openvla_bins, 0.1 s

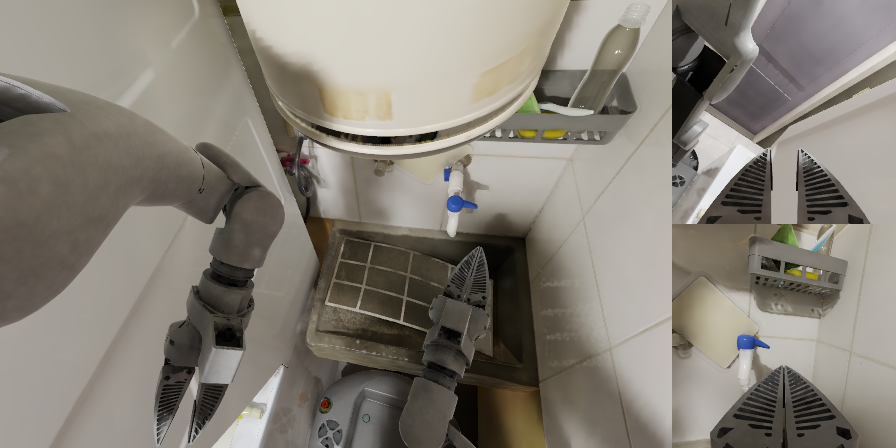R 284 61 695, 44 -78 44, 87 25 -42, 0. L -225 293 492, -35 93 13, -84 -25 -48, 34. Camera 978, -14 -55 -83

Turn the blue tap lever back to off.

129 111 127 118 127 135 0 128 128 128 128 128 128 72
